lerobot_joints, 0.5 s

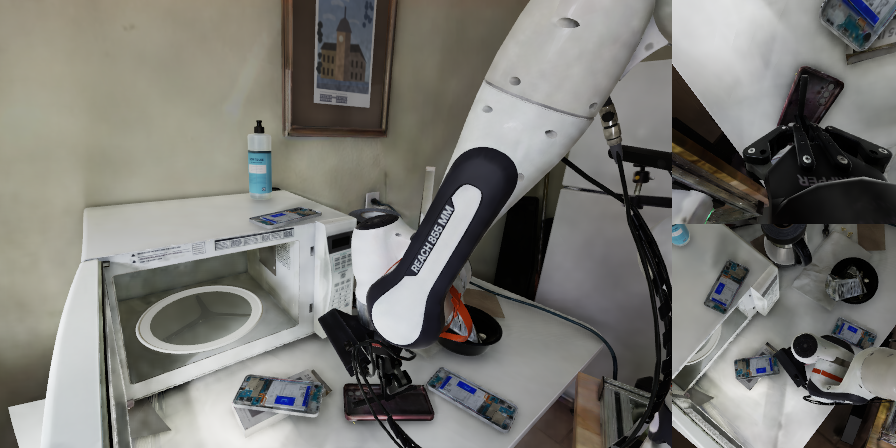R joints 62 23 -43 -146 20 154 121, 410 83 42, -9 -12 -99, 85 -53 -1, 10. Camera 197 550 524, 57 -76 -29, -79 -61 4
{"j1.pos": 61.6, "j2.pos": 22.6, "j3.pos": -42.9, "j4.pos": -145.8, "j5.pos": 20.4, "j6.pos": 154.4, "j7.pos": 121.5, "grip.pos": 11}

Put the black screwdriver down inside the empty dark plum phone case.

{"j1.pos": 60.2, "j2.pos": 23.4, "j3.pos": -42.2, "j4.pos": -145.2, "j5.pos": 20.9, "j6.pos": 155.4, "j7.pos": 120.1, "grip.pos": 0}
